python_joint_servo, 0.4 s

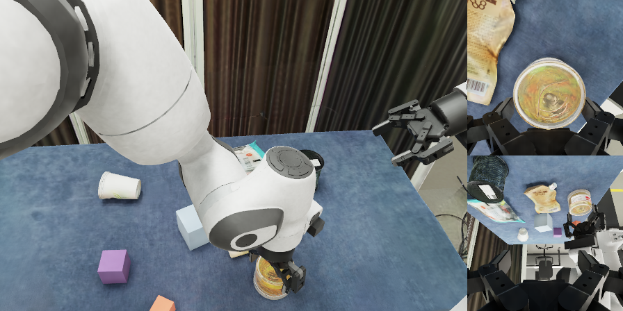R joints -1 14 -34 -117 47 83 -10, 458 -340 262, -6 83 -55, -100 -7 1, 85. L joints -14 18 -32 -143 26 158 -64, 301 -109 52, 2 -1 -100, -76 -64 -1, 85. Camera -57 -3 722, 73 -5 -68, -4 -100 3
right.servo_j([-0.013, 0.252, -0.597, -2.037, 0.820, 1.451, -0.176])
right.gripper.move(0.085)
left.servo_j([-0.252, 0.309, -0.552, -2.501, 0.459, 2.754, -1.122])
left.gripper.move(0.085)

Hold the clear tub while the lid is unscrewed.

right.servo_j([-0.013, 0.251, -0.597, -2.037, 0.820, 1.451, -0.174])
left.servo_j([-0.272, 0.366, -0.540, -2.429, 0.460, 2.707, -1.120])
